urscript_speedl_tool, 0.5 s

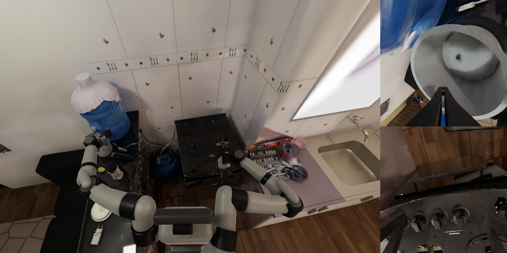R 160 985 420, 5 100 1, -100 5 4, 89. L -647 915 610, -28 89 35, 55 45 -70, 3. Camera 1159, -2 77 63, 100 3 0

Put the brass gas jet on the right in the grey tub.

speedl(in_tool([0.000, 0.000, 0.000, 0.00, 0.00, 0.00]), a=5) # right
rq_move(2) # right
speedl(in_tool([0.001, 0.018, 0.055, 0.00, 0.00, 0.00]), a=5) # left
rq_move(255) # left
